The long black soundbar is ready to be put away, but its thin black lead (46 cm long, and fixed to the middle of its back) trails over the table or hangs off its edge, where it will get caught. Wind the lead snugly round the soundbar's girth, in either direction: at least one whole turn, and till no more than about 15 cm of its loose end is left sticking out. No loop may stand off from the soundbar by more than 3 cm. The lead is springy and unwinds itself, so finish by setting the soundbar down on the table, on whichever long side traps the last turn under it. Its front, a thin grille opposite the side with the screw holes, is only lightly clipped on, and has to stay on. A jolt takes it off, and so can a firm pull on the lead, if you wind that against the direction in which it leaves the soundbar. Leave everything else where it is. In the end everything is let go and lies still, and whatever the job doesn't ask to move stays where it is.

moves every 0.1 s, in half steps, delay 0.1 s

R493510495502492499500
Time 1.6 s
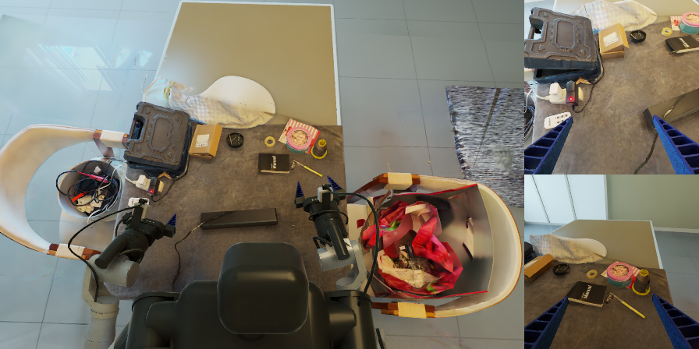C568 R547769350483525595598501518104e574762220 L416774323521560577596501472104e398746207

R484520490501484497500
R479544481503476496500
R475552477508470498500
R481566472507468496500
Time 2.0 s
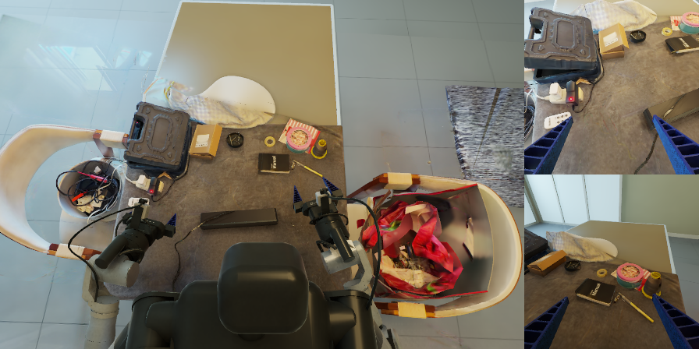C568 R543773348470522593595499531104e584757220 L416774323521560577596501472104e398746207

R482564469509466495500
R484554468506466495495
R484546470504464494495
R487530471498464492500
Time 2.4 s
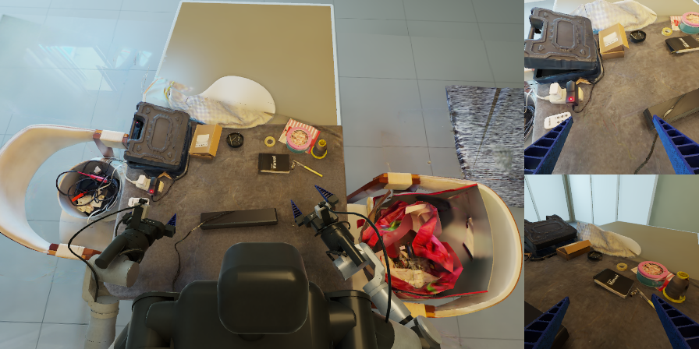C568 R539784342448517584584494554101e603744227 L416774323521560577596501472104e398746207

R491524473495464491500
R488512477495464491500
R489512479495464489500
R486508482493464490500
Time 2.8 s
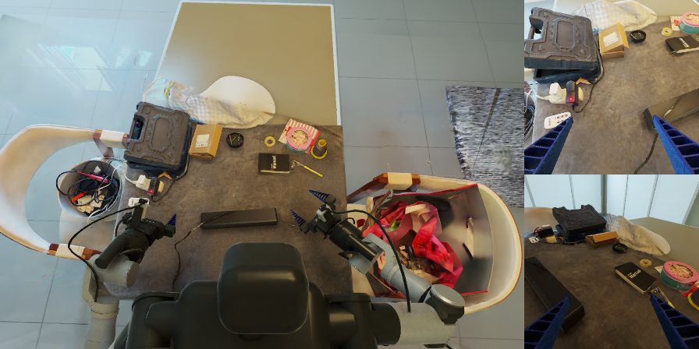C568 R536787336429523567567492574099e614727244 L416774323521560577596501472104e398746207

R484510486492464488500
R478512491493466486500
R472514494493466486500
R459516494493466486495
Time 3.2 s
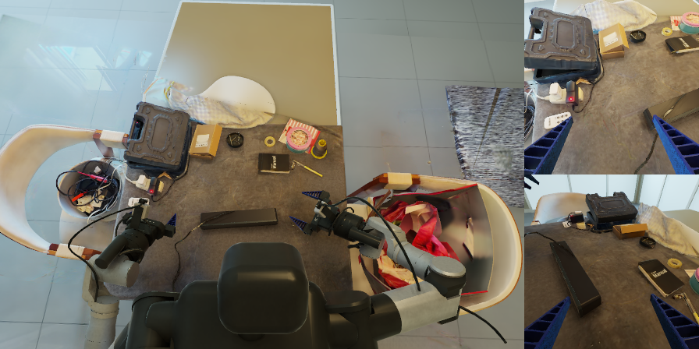C568 R532790333417532545546493589099e614717260 L416774323521560577596501472104e398746207

R451522496494468483495
R439522495494468480500
R436522495496468479500
R461512498498482488500
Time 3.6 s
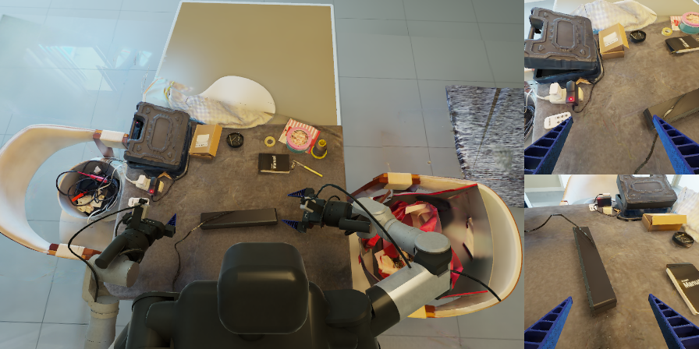C568 R521795331414545523523494597095e608713274 L416774323521560577596501472104e398746207

R465512498496486488500
R458518492494482485500
R453510495498480488500
R477508498500490491500
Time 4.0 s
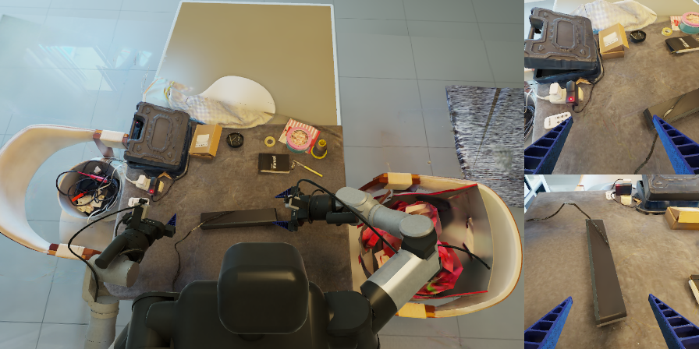C568 R512797330416554510510496599095e601711284 L416774323521560577596501472104e398746207

R482506496498492492500
R478508493496490493500
R476506497499490494500
R483506498499492494500
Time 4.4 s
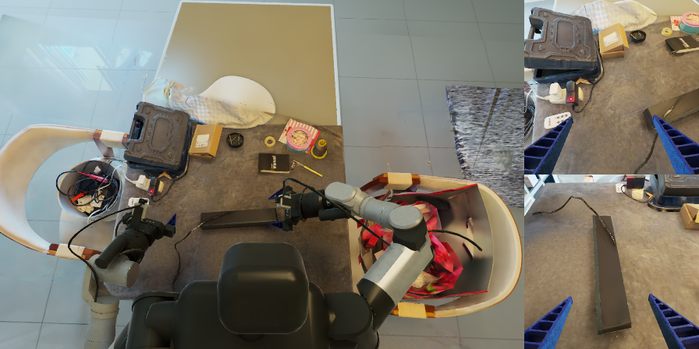C568 R507799329419558504503498600095e595709290 L416774323521560577596501472104e398746207

R487504497498492496500
R487506497498492496500e488508508
R487508497500494496500
R485504497499494498500
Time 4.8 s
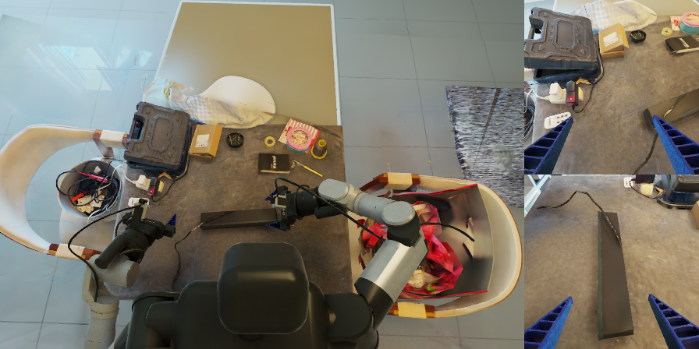C568 R504800328421561499498499600095e592709292 L416774323521560577596501472104e398746207

R490504498499494498500
R496502500
hold
hold
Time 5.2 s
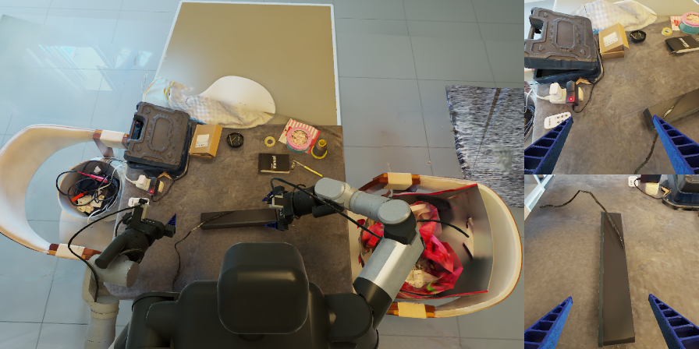C568 R503801328421562496495499600095e589710294 L416774323521560577596501472104e398746207

hold
R491518500499498498493
R480538501499498498493
R474556502500500500492
R472562503
R479548502
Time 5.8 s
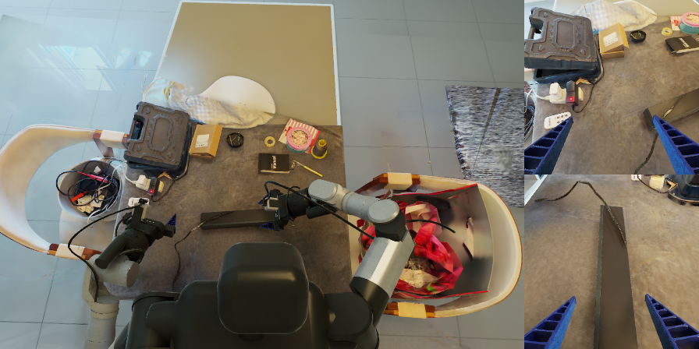C568 R498809328422562495493499600085e585716295 L416774323521560577596501472104e398746207

R484538504499500498494
R484536504500500500494
R484534499e481538494
R491526500
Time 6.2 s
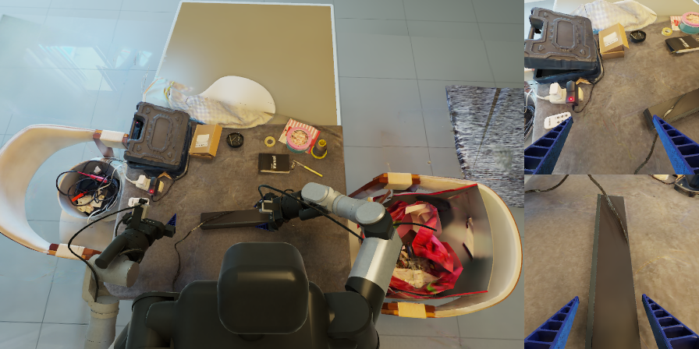C568 R494818328422562495493499600079e579723296 L416774323521560577596501472104e398746207

R492518502
R494518501
R493516499
R493514499
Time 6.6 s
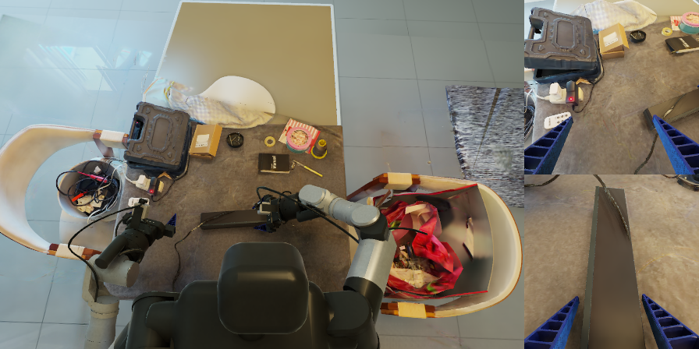C568 R493822328422562495493499600079e577728295 L416774323521560577596501472104e398746207

R493512499
R495512498500500500494
R494512501500500500494
R496508500
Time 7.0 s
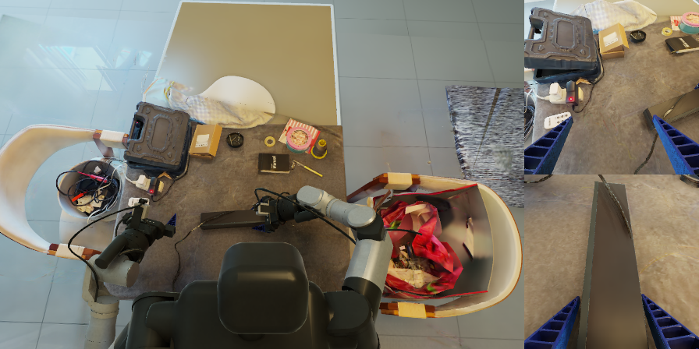C568 R491824328422562495493499600075e575730295 L416774323521560577596501472104e398746207

R497504499500500500460
R500502500500500500460
R500502500500500500460
R502500499500500500460
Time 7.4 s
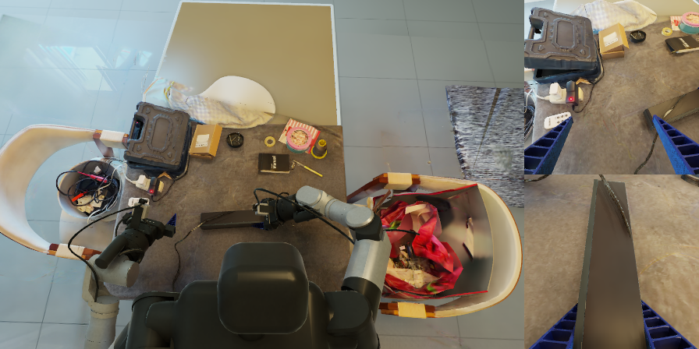C568 R491825328422562495493499600056e574730295 L416774323521560577596501472104e398746207

R502500499500500500460
R502500499500500500460
R500500500
R500500500
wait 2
R500484500
R500468500
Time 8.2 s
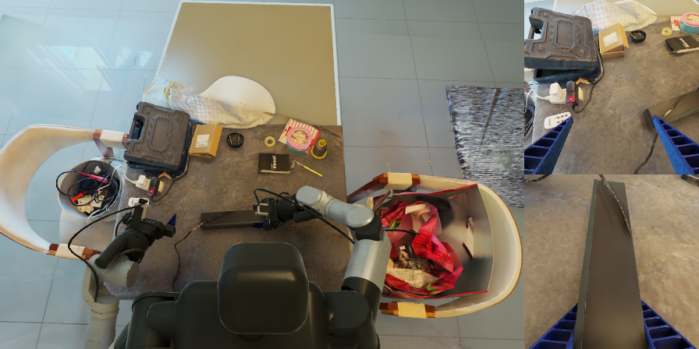C568 R491825328422563495493499600056e575729295 L416774323521560577596501472104e398746207

R496436502
R494416501501496502490
R495402507513488504490
R497396513525484505490
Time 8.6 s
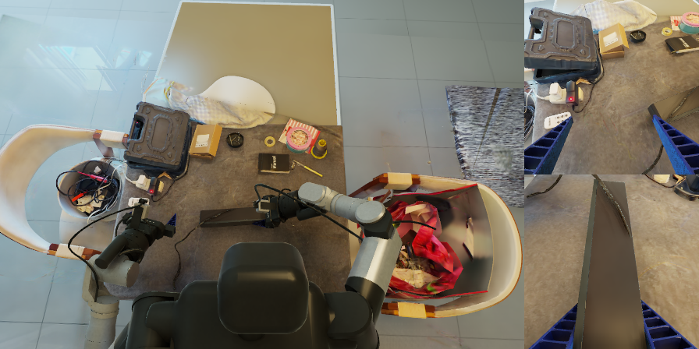C568 R492812328422563495492498600056e580720296 L416774323521560577596501472104e398746207

R501406515530484507490
R498418514533484508490
R501428515533486508490
R500424518534486509490
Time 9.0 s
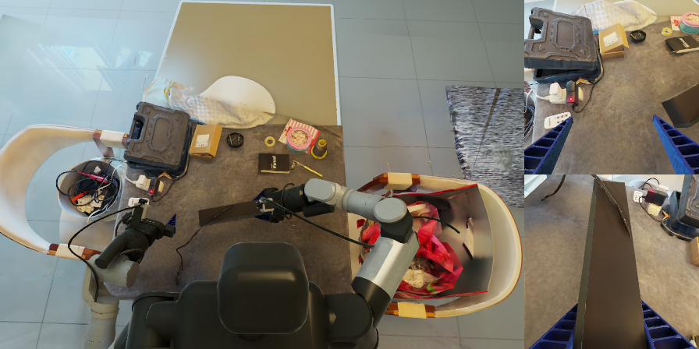C568 R494796331420561499481476595056e588710295 L416774323521560577596501472104e398746207

R500424518537488510490
R500426518537490510490
R501426515534490509490
R502424517534490509490
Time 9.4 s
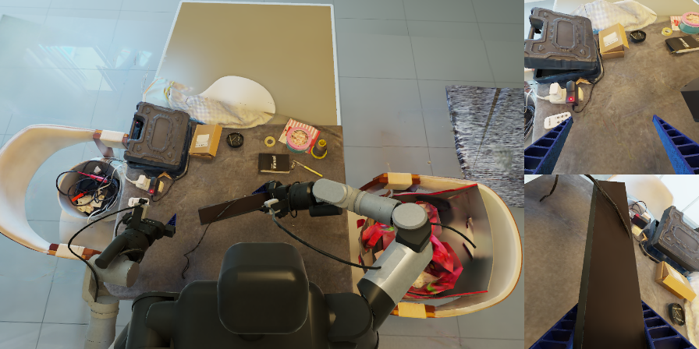C568 R495782334417555507475450583056e596705290 L416774323521560577596501472104e398746207

R502422517536492509490
R505422518537494510490
R504422516537494510490
R505424518536496509490
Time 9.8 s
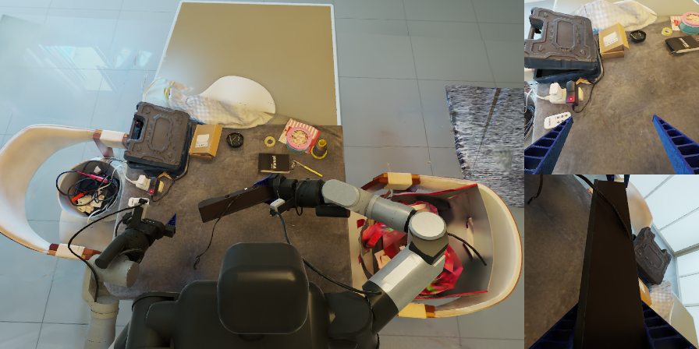C568 R497767338413547516473429565056e602703284 L416774323521560577596501472104e398746207

R503422519536494509490
R505420518536494509490
R505422518536496509490
R505422518539496509490
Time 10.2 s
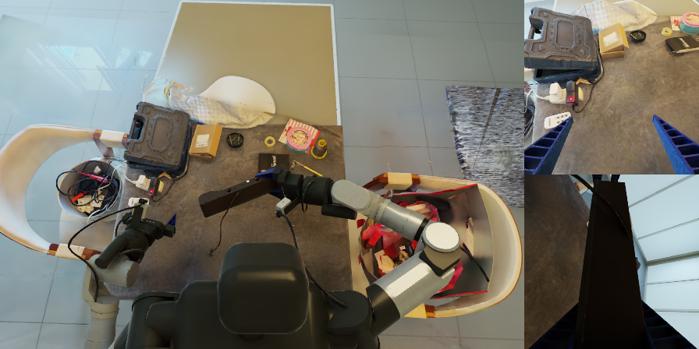C568 R498752341410538523475413543056e607704278 L416774323521560577596501472104e398746207

R505422518536496509490
R507420519536494509490
R506422517536494509490
R507428519533496508490
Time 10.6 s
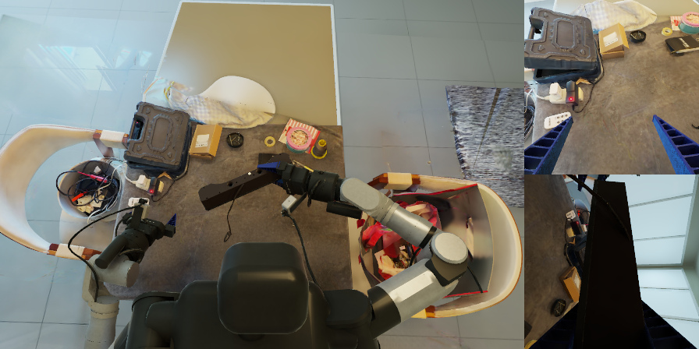C568 R500738344407526528478404516056e610707274 L416774323521560577596501472104e398746207

R506438515528494506490
R505446513523494506490
R504460512516498505490
R503468510511498503490
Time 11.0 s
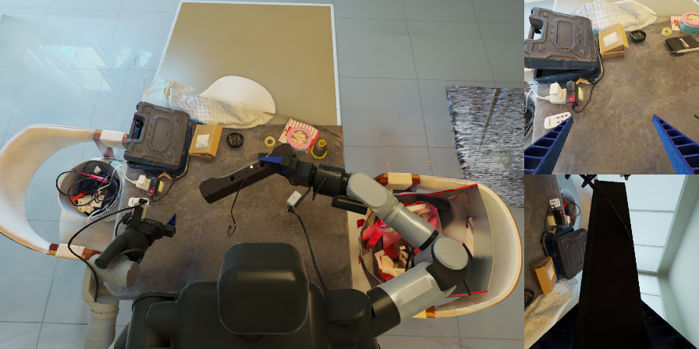C568 R501727347406518528480402496056e610710272 L416774323521560577596501472104e398746207

R500480504505498502490
R500486504
R498490501
R498490501
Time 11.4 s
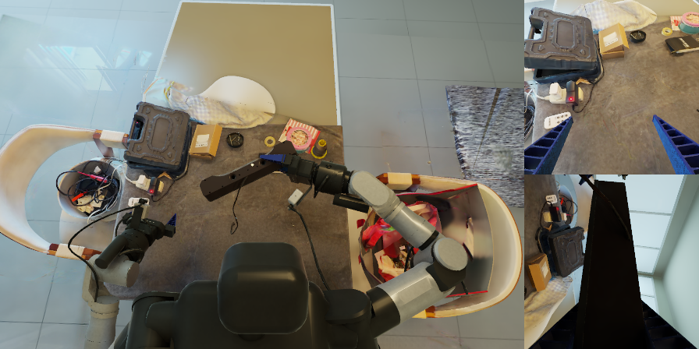C568 R502725347405517527480402493056e610710272 L416774323521560577596501472104e398746207

R497490504
R497490504
R498492501
R500496500
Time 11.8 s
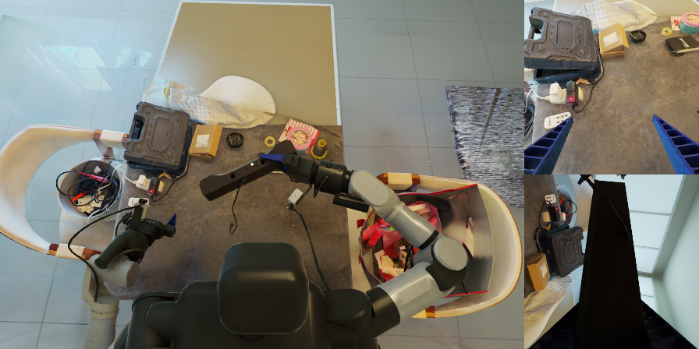C568 R501725347405516528481402492056e610710272 L416774323521560577596501472104e398746207

hold
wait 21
L499498503e498500501
L497492511504498500500e496498505
L491484522506494499500e491498509
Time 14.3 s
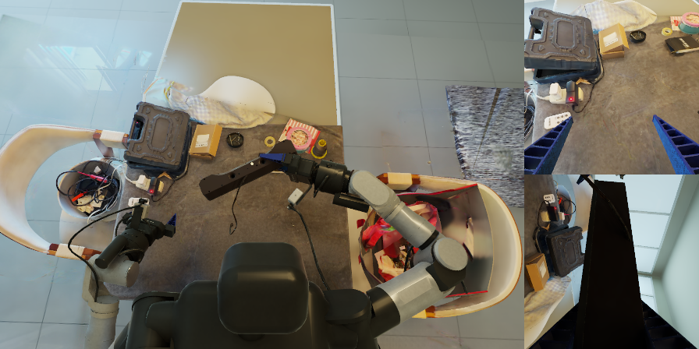C568 R501724347405516528481402492056e610710272 L416774324521559578596502473104e397746208

L488476533511492499500e486496516
L486462543515492499500e483494520
L485454550517492498500e479492524
L486442559521490496500e475490531
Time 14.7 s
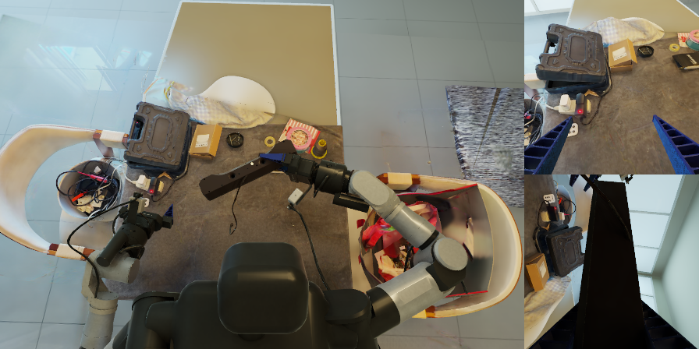C568 R501724347405516528481402492056e610710272 L413768331517552584598502479104e394745211

L488430565527490495500e474488533
L495420565529494494500e473486534
L502410564530496493500e471482540
L509396565534498492500e470478542
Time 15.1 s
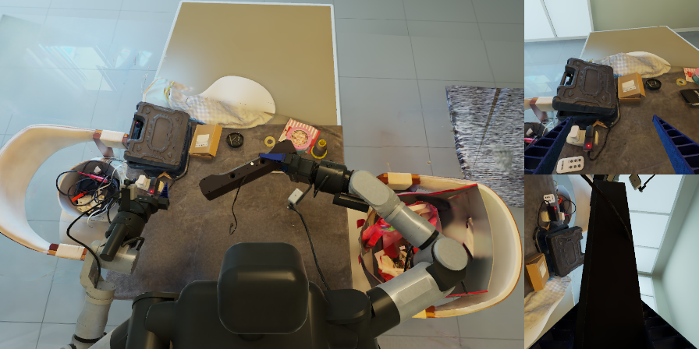C568 R501724347405516528481402492056e610710272 L411752344513534593599501486104e389742218

L520388560536504491500e470476542
L532382553537510490500e471472544
L543378545537514490500e472468546
L556378534536520491500e472464546
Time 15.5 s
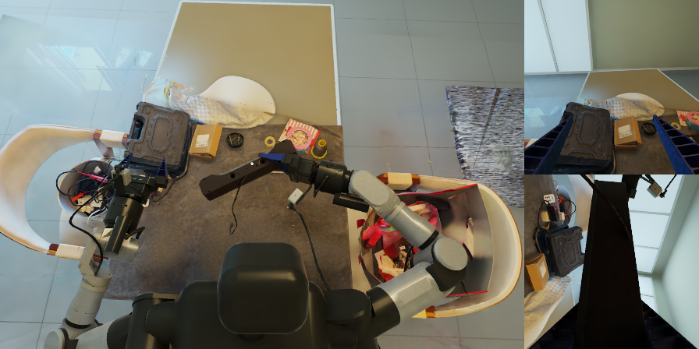C568 R501724347405516528481402492056e610710272 L416728356518507598598497482104e383736227

L569380521534526492500e474460545
L580386506532530492500e475456544
L589398494528536497500e479454542
L596414482522540500500e481450541
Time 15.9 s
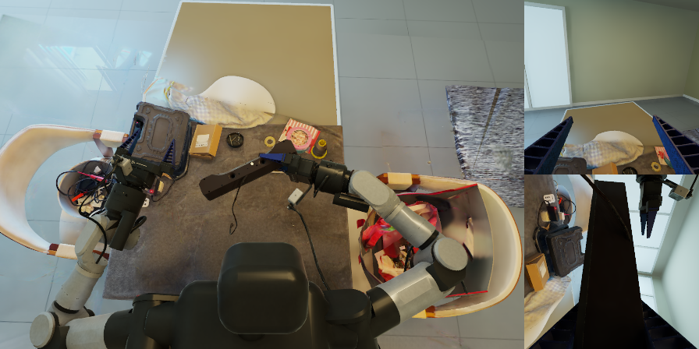C568 R501724347405516528481402492056e610710272 L431704359537482591592497462104e378728236

L598426472517542502500e484448540
L600448462511544508500e485446537
L594466456504544512500e490446532
L588486452498542514500e491444530
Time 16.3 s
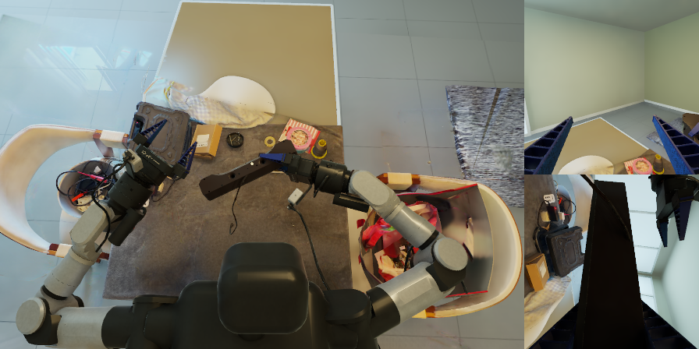C568 R501724347405516528481402492056e610710272 L452690353564475573576504435104e374717244

L578502451495540521500e495446525
L565518451490536523500e498446521
L550530454486530525500e498446517
L537542458483526529500e500448513
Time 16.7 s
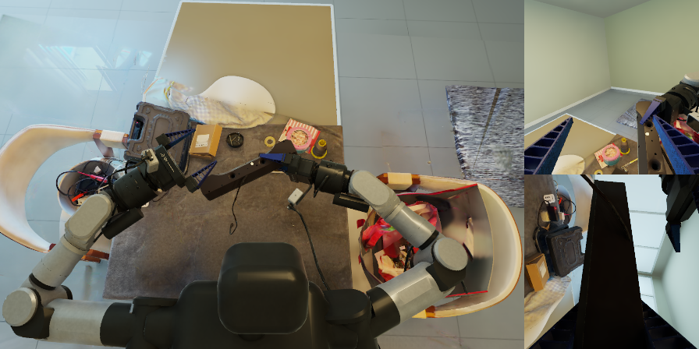C568 R501724347405516528481402492056e610710272 L468692342584490552553509416104e373706249

L524548463482522530500e501452511
L509548470482516530500e504454507
L499548476482510530500e504456503
L490546480481506528500e503460501
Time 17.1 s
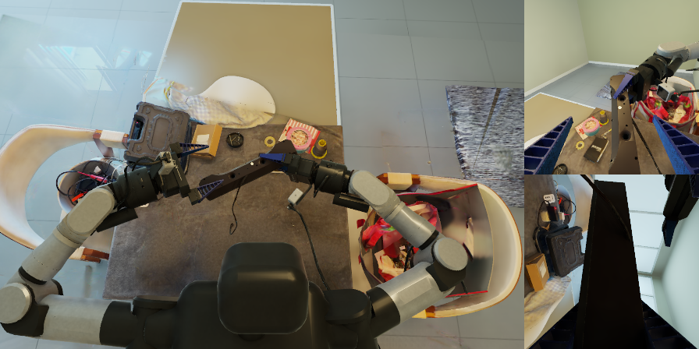C568 R501724347405516528481402492056e610710272 L472702334591515539539506408104e373696251

L483544484482502527500e504466500
L478538489485500523500e504470498
L480528492488498520500e504476498
L480522497490498516500e504480498
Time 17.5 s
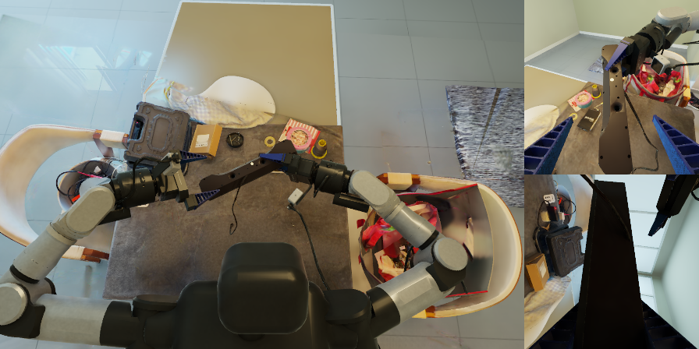C568 R501724347405516528481402492056e610710272 L469711331587536535537500407104e374689251

L485516497495498512500e502486499
L488510499496498506500e502492499
L496504497e500496500
hold
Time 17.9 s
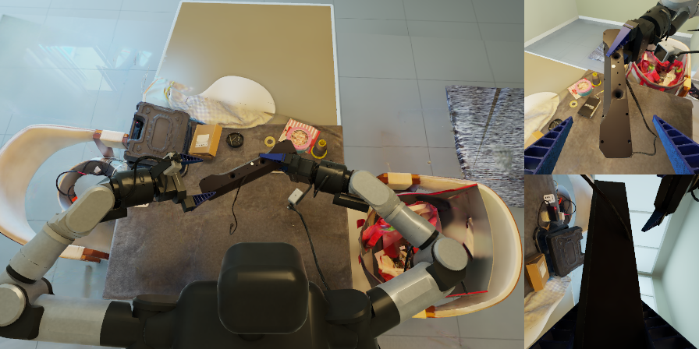C568 R501724347405516528481402492056e610710272 L466714330583543534538499407104e375686250

hold
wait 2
L508510503500500500482
L514518506499500503482
L520522503499500503490
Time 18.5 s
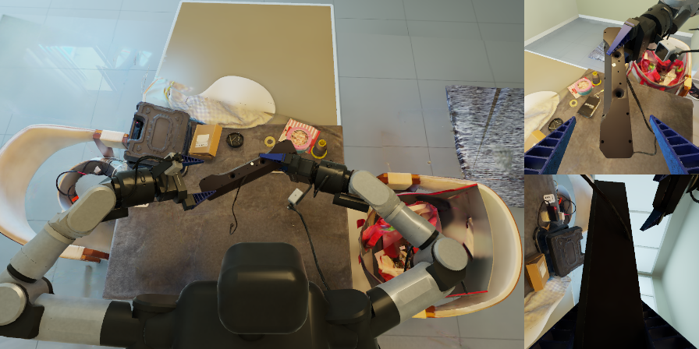C568 R501724347405516528481402492056e610710272 L467715331583544534538499408091e375687251

L522520504
L519518502
L517516502500502500487
L518518504500500500487
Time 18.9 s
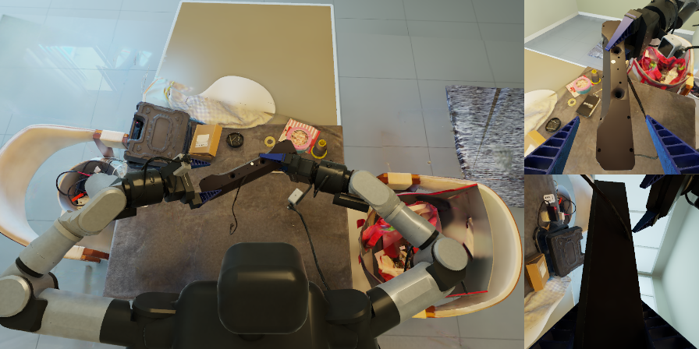C568 R501724347405516528481402492056e610710272 L470719332583545534538499408083e375689255

L520520503500500500492
L520518503
L518516504
L515514503
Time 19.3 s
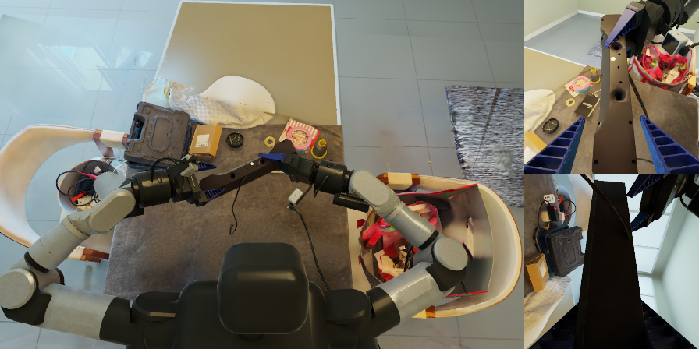C568 R501724347405516528481402492056e610710272 L473723333582546534539499408073e376693258

L513514503
L510510502
L510508502500500500495
L510508502500500500495
